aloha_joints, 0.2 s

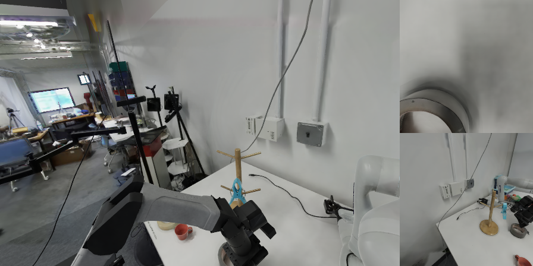R joints -19 131 98 -38 -4 -8, 444 -148 58, 33 -5 -94, -17 -99 -1, 48. Camera 213 -386 641, 51 79 -33, 81 -58 -13
[-0.330, 2.285, 1.703, -0.660, -0.063, -0.146, 0.64]

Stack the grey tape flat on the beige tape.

[-0.323, 2.300, 1.683, -0.624, -0.057, -0.141, 0.64]
